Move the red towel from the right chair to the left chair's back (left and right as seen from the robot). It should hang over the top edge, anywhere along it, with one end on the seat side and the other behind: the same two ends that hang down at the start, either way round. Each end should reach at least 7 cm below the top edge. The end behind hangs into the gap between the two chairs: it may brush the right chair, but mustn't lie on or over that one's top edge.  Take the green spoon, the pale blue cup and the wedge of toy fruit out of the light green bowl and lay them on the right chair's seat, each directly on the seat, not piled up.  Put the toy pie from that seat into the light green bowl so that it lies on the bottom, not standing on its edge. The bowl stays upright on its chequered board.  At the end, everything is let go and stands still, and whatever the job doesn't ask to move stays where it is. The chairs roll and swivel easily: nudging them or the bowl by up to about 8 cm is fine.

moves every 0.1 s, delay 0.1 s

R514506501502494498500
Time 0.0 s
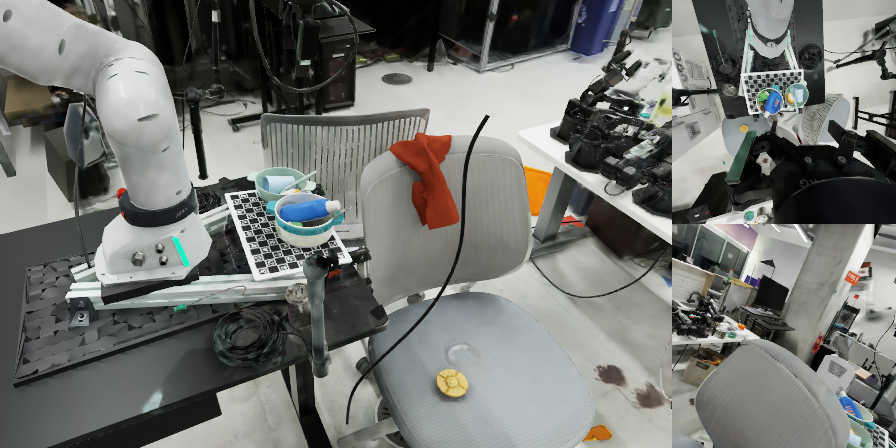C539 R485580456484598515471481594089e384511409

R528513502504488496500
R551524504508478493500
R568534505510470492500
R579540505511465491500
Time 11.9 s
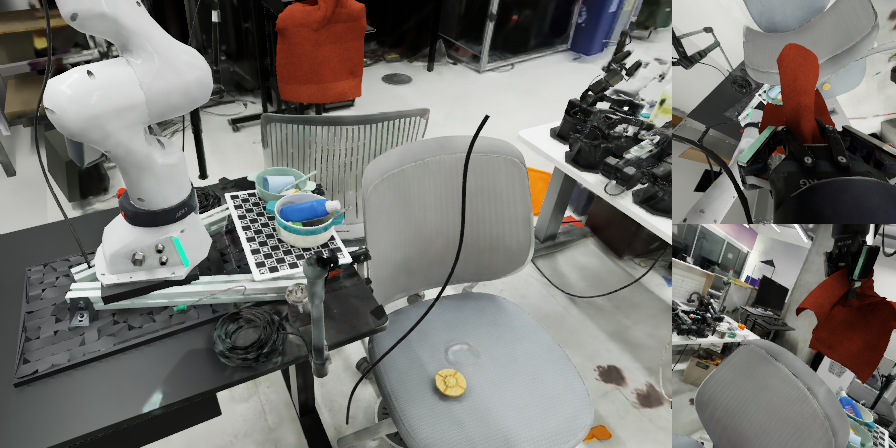C539 R502573514488590457598503479047e420508467

R496500492492512499490
R498500491492508499490
R498500491493506499490
R499499491493506500490
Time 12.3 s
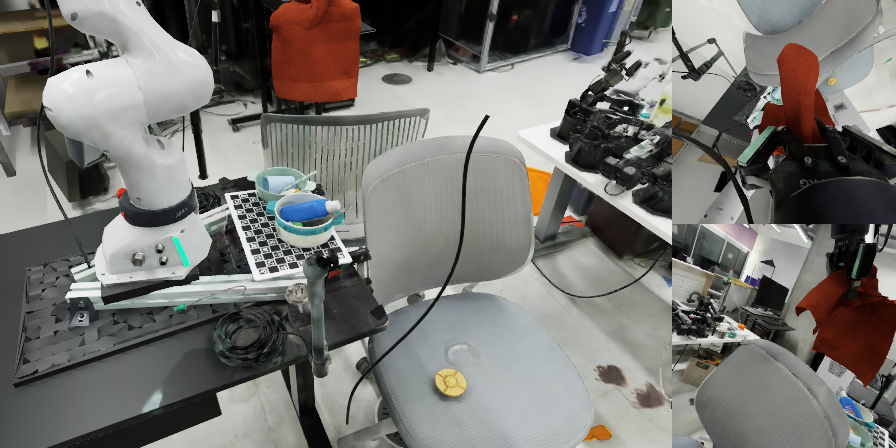C539 R501573514485589457596502471047e420509470

R499499491494505500490
R500500493495504500490
R501500495496503500490
R500500498
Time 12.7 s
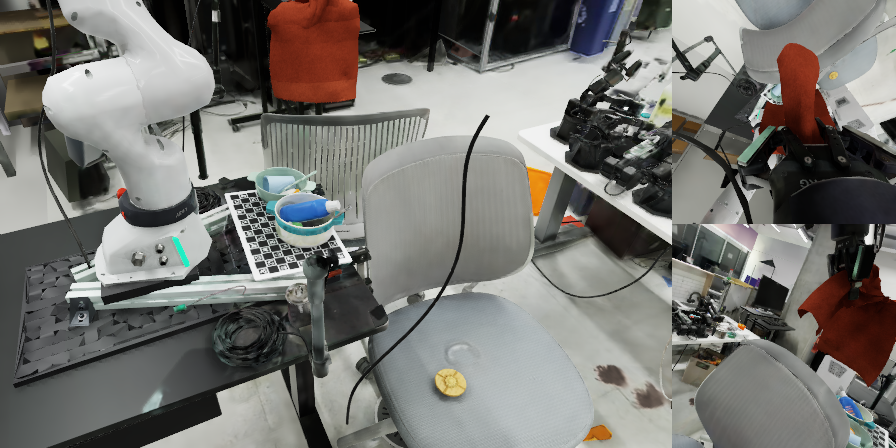C539 R501573513483587454594501467047e420510471

hold
hold
hold
hold
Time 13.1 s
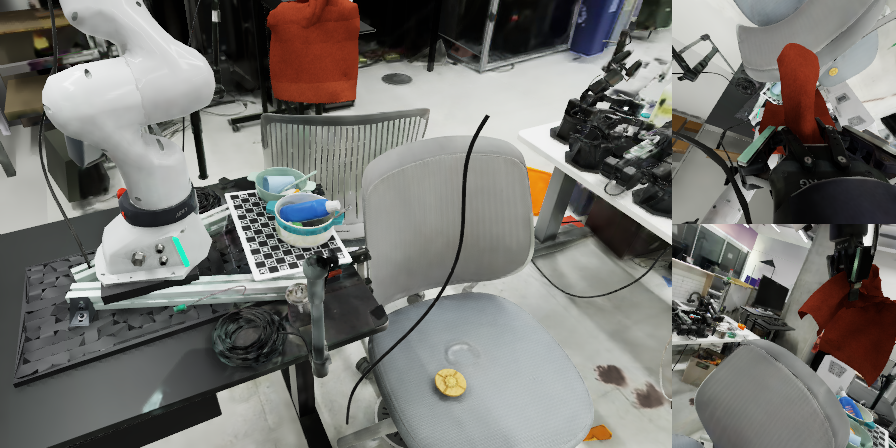C539 R501573512483586452594500466047e420512473

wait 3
R507510499501494504490
R515519498501489509490
R520531497500486511490
R523539497500485511490
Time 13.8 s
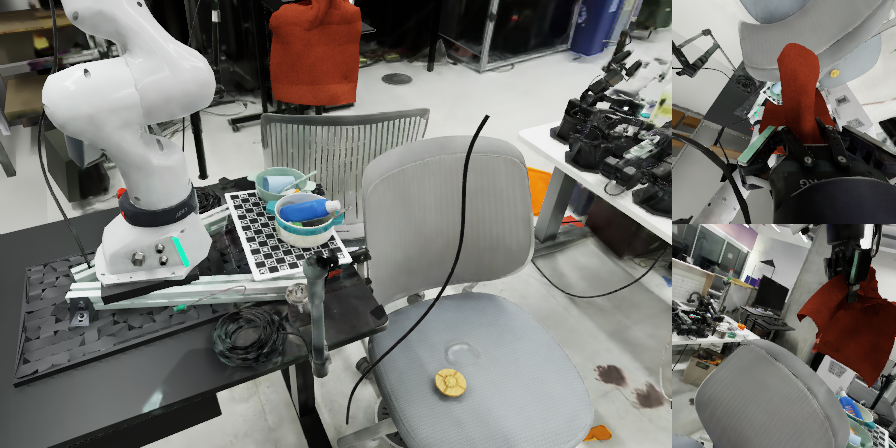C539 R502575512481585451595504470047e421512474

R519545499500488507490
R513549501500492503490
R508552501499494501490
R505554500499496500490
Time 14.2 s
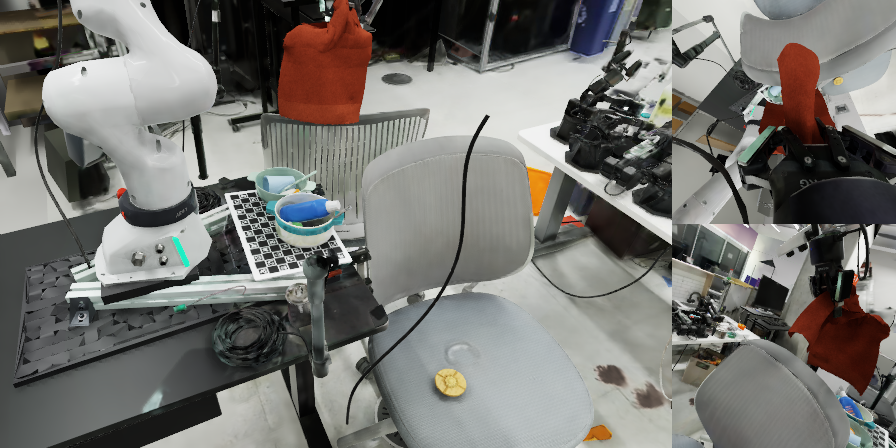C539 R506587512478584450597513478047e425515479

R507554500499496499490
R510554499499497499490
R517550501500496497490
R524546504500496495490
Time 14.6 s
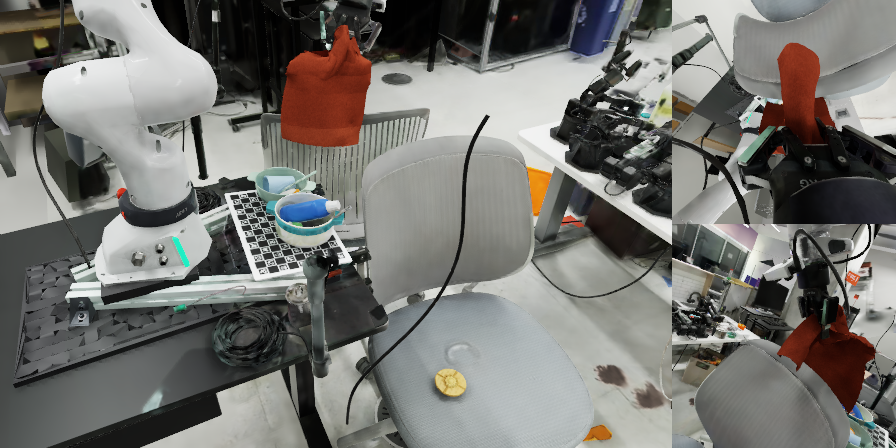C539 R507602513478584450597513479047e424520484

R529542507500495493490
R532539509500495492490
R532537509500494492490
R531536510500494493490
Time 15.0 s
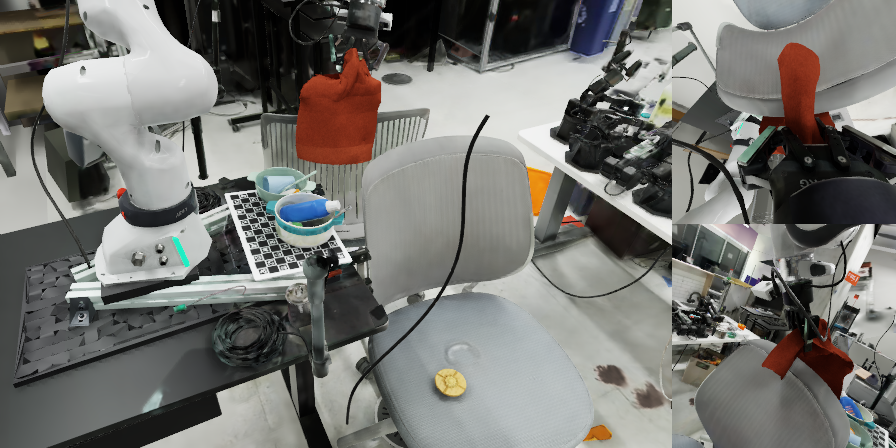C539 R514615515484585450598507481047e426526490

R526533509500495495490
R523530509499496497490
R520529507499496497490
R519528507499496498490
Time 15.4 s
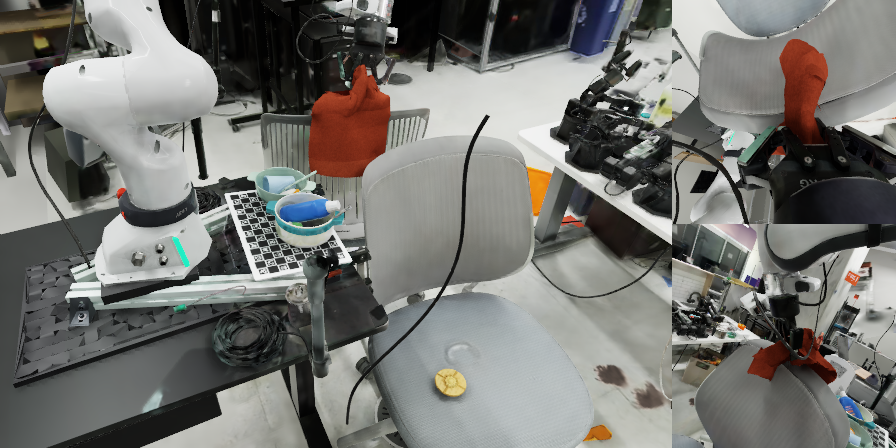C539 R519625518487586451598505482047e428532495

R515520505499496498490
R513512502499496498490
R512505500499496497490
R512502499499497497490
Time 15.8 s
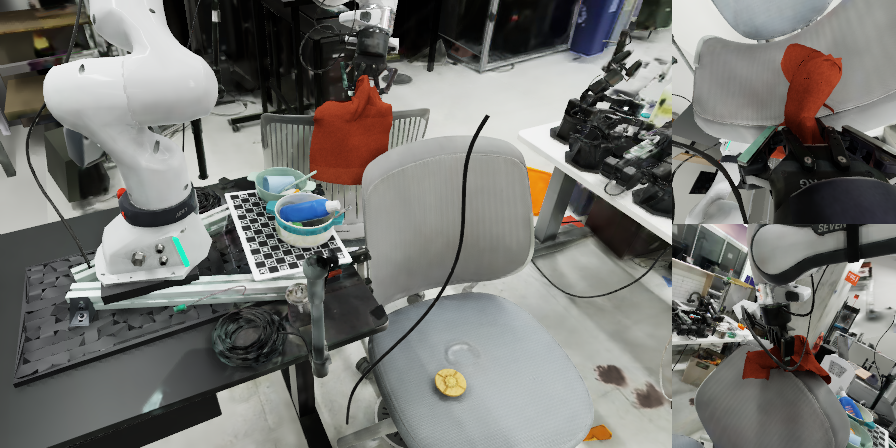C539 R520630520487586450598505483047e429536497

R511501498499497497490
R511501498499497497490
R510501497499497497490
R509501496499498498490
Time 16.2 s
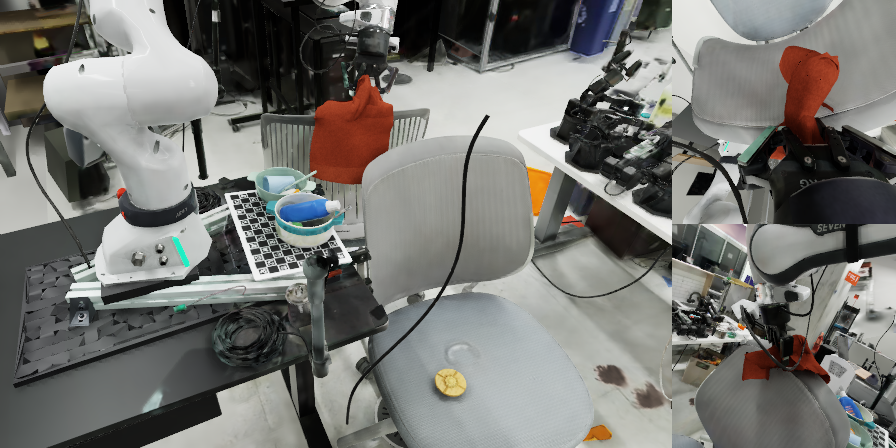C539 R521630520488586451599505484047e429536497

R507501495
R506501495
R506500495
R505500495
